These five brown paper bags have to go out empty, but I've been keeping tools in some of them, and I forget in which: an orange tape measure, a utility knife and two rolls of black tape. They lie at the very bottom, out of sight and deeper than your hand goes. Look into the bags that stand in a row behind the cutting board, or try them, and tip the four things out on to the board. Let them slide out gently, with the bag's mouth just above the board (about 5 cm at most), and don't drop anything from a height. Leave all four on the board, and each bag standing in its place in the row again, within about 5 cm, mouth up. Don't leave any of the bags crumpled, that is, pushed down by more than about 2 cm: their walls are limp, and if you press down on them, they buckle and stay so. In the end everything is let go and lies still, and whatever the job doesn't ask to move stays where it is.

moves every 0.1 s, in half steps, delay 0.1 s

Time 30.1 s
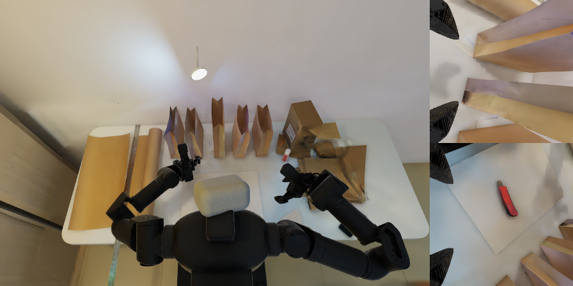C559 R568799360460588524551500586093e630730274 L451830420487571569598499519092e399770317

L500584519527496505500e536532488
L517566511530506507500e534530488
L530552500529514509500e531526487
L542536494529518509500e531524487
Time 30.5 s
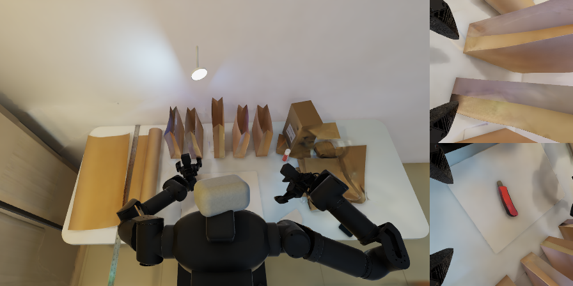C559 R568799360460588524551500586093e630730274 L452843426485553584598498519092e406776315

L550526485525520506500e528520488
L550520480519520506500e521516488
L540512482515518506500e516512492
L527508486509510501500e509506495
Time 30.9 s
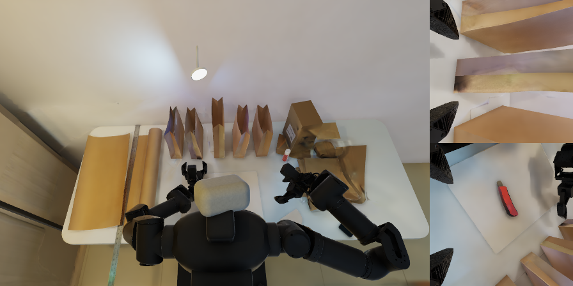C559 R568799360460588524551500586093e630730274 L462846424495536593600500505092e411780313

L508508493e504502499
L503506497
hold
hold
